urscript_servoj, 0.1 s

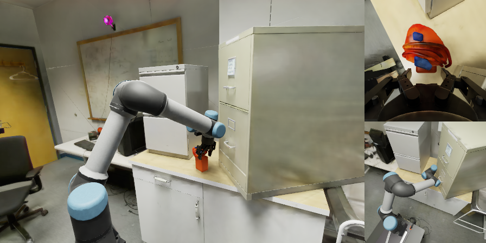R joints -204 -58 87 -119 -77 -91, 685 -99 107, 9 22 -97, 92 -40 0, 74. Camera -253 -555 592, 81 53 -24, 54 -84 -5
servoj([-3.5648, -1.0150, 1.5202, -2.0698, -1.3375, -1.5836])
rq_move(34)

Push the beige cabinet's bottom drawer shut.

servoj([-3.5733, -1.0821, 1.4730, -1.9576, -1.3375, -1.5925])
